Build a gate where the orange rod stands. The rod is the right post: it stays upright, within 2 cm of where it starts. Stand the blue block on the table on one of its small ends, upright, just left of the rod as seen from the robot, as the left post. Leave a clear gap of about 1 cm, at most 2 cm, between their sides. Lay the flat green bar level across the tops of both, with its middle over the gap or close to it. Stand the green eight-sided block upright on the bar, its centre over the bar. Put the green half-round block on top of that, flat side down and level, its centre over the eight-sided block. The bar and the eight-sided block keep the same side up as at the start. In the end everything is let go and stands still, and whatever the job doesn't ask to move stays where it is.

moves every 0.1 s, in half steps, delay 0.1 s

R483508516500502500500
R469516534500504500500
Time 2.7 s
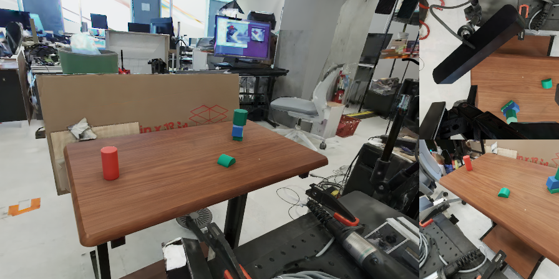C524 R578490363497599511419504442088e601407239

R451528553498510500500
R438534567496516499500
R432536576496520499500
R446528565496518499500
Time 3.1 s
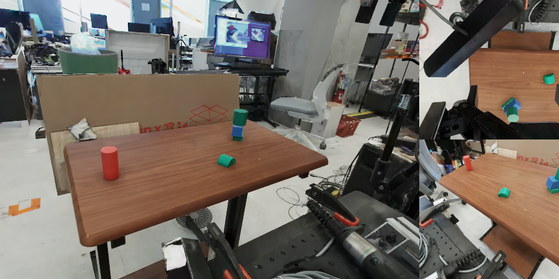C524 R572494368497599511417504444088e599405245

R446528567496518499500
R445530569496520501500
R438532575496522501500
R445526563496518501500
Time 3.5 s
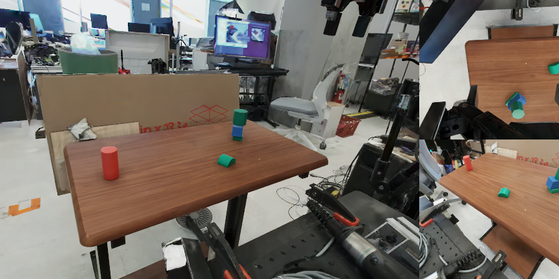C524 R564499376499600510413504451088e593402257

R444532565496520501500
R441534570496520501500
R436538575496522501500
R446532565496518501500
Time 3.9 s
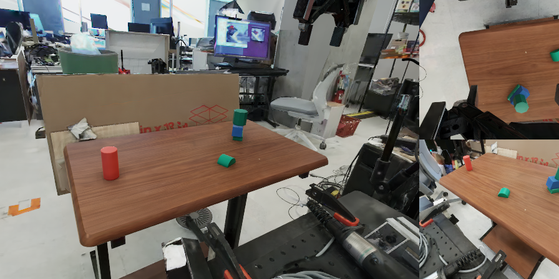C524 R557504384500600508409503458088e587401268

R444538565496520501500
R442540568496522501500
R437544573496522501500
R445538563498518500500
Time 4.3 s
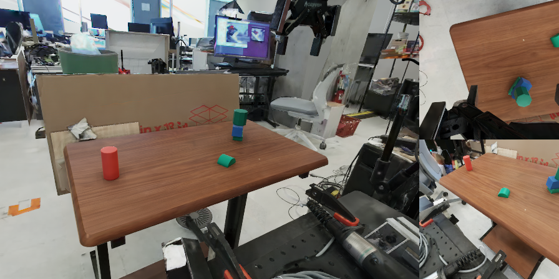C524 R550510391501600506406503466088e580403279

R446542565496520501500
R444546565497522503500
R439550570497522503500
R447544560499518502500
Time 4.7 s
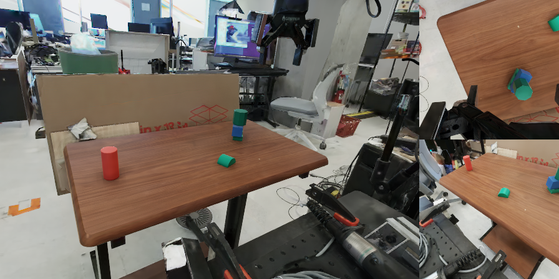C524 R543517399501600504403502474088e574406290

R447550560499520502500
R447556560497522503500
R443560563497522503500
R452552555497518503500
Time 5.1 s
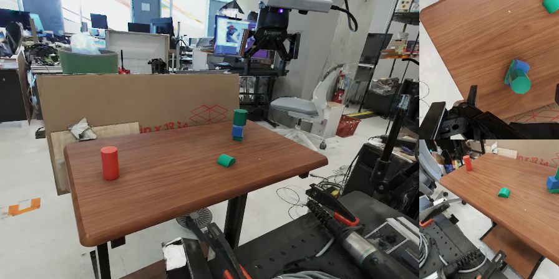C524 R536525406501600503402501482088e568411299

R456556550499518502500
R461556544499518502500
R464552540499518502500
R467546535499516502500
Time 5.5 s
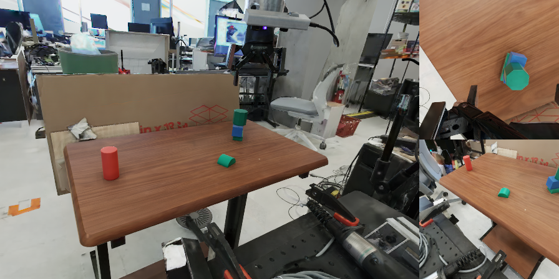C524 R532534411501600501401501490088e563417307

R471538532499514502500
R475526525499510502500
R480520519500508502500
R483518516501506504500
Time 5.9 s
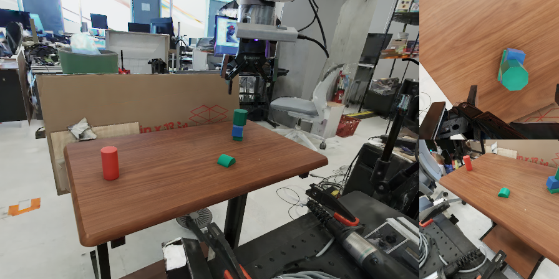C524 R529540414502600500400502494088e560421312

R484518512501506504500
R486518512499506504500
R486518512499506502500
R486520512500506502500
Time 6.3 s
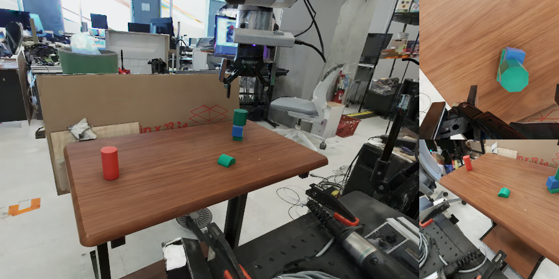C524 R528542415501600500400501495088e559422313

R486516512500506502500
R488510509501506504500
R488504509
R489500507
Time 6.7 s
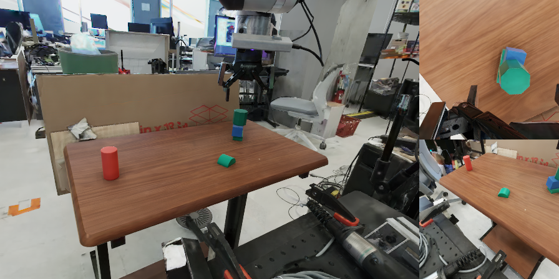C524 R528545415502600500400502496088e559424314

R489498507
R489498507
R491500506
R495502505
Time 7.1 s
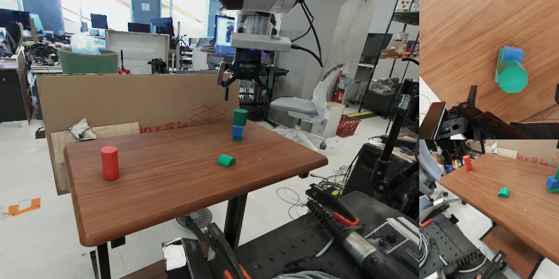C524 R527544416500600500400500497088e558424314

R499502502
hold
hold
hold
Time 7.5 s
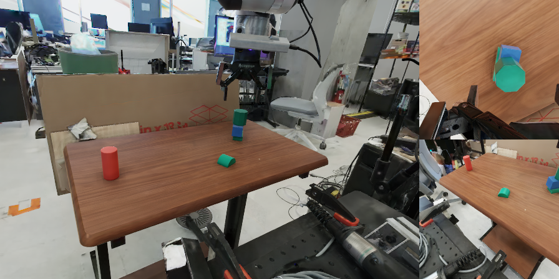C524 R527545416500600500400500498088e558424315

hold
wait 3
R501522496500492500500
R504544491500484500500
R506544490500484498500
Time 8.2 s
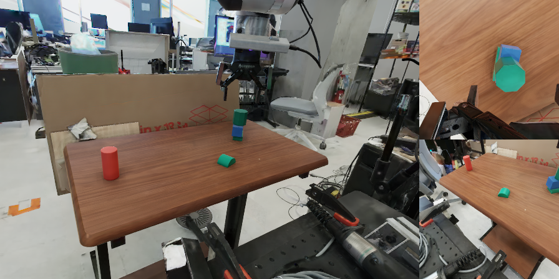C524 R526546416500600500400500497088e558425315

R508552490500486498500
R508548492500490498500
R507540494500492500500
R507526494500492500500
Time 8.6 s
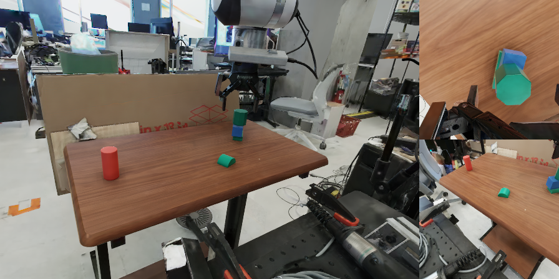C524 R526553416500600500400500494088e557427317

R507512494500492500500
R505504495500494500500
R504500493500494500500
R504498493500494500460
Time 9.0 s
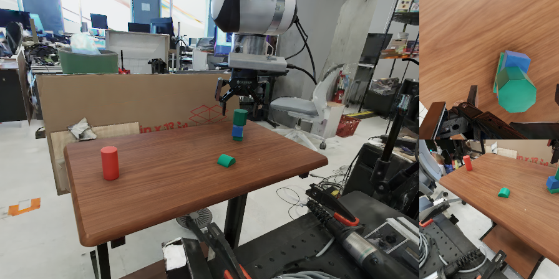C524 R527555416500600500400500494088e557428319

R504498493500494500460
R504498493500494500460
R504498493500496500460
R504498493500498500460
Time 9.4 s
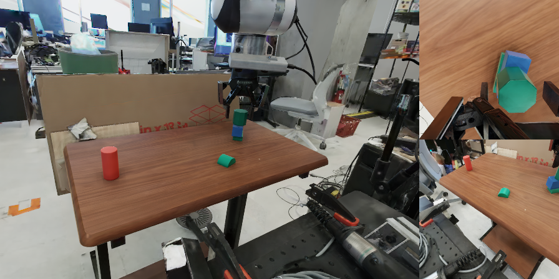C524 R527556416500600500400500492061e557428319

R503496495500500500460
R503494495500500500460
R501494498500500500463
R501494498500500500463
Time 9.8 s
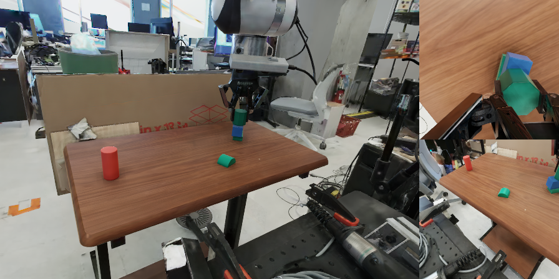C524 R527556415500600500400500491038e557428318

R501496498500500500463
hold
hold
hold
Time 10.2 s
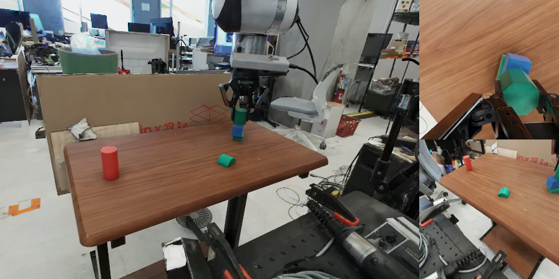C524 R527555415500600500400500491038e557428318

hold
R500488502
R500476502
R500464502
R502456500
R503466495
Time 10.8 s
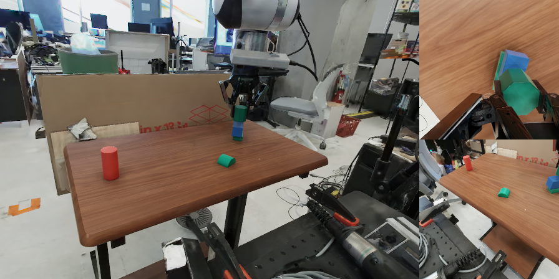C524 R527552416499600501400500491038e558427317

R505480495
R506492492
R506500492
R507502494
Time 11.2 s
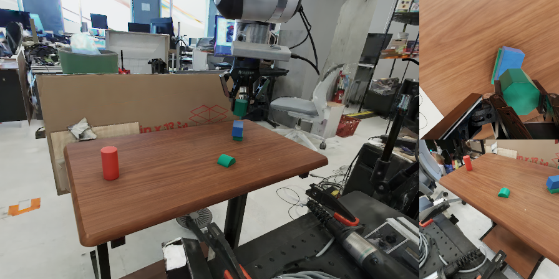C524 R527549416499600502400499491038e558425316

R505500495
R505500497
hold
hold
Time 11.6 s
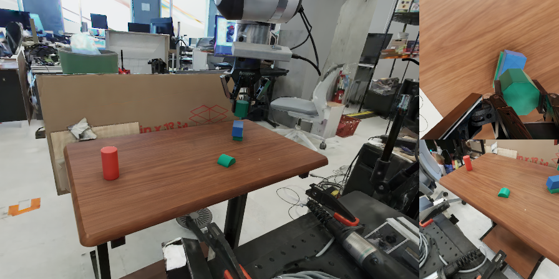C524 R527549415499600500400499491038e558425316

R499496502
R499496504
R499498504
R501498504
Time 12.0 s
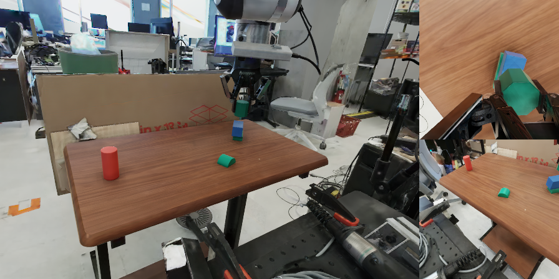C524 R527549414500600500400500491038e558425316

hold
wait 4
R504502481500504500490
R509502459500508500490
R516510430500514500490
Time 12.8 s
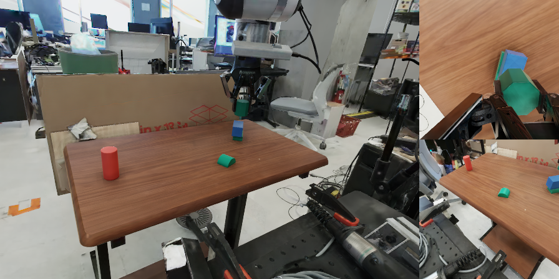C524 R528549414500600500400500491038e558424315

R521514410500520502490
R523516400502522501490
R524524395505524503490
R524530397505524503490
